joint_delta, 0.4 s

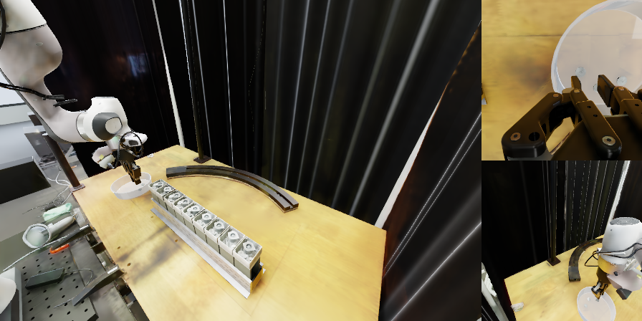R joints 19 22 10 -139 -14 160 40, 415 254 64, 0 0 -100, -4 100 0, 27. Camera 250 -518 501, 65 58 -48, 66 -75 -2

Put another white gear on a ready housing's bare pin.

R512543482512479527515499
